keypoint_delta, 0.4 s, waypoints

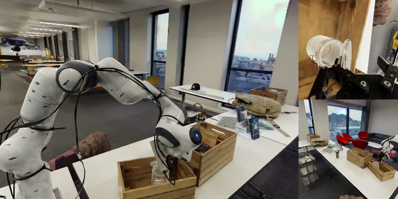R 61 526 799, -36 69 63, -37 -73 58, 88. Camera 705, 1 26 97, 100 -3 0

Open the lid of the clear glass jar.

R493496506494501493496503496
